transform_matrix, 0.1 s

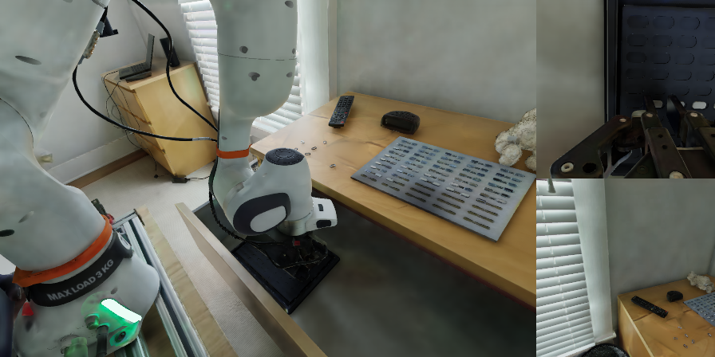R 356 -77 -196, 1 0 -100, -12 99 -1, 18. Camera 121 -403 407, 40 69 -60, 79 -60 -16
matrix: -0.992 -0.124 0.009 0.356 -0.124 0.992 -0.004 -0.077 -0.008 -0.006 -1.000 -0.196; gripper: 0.018

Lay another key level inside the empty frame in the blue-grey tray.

matrix: -0.994 -0.105 0.018 0.360 -0.105 0.994 -0.011 -0.077 -0.017 -0.013 -1.000 -0.201
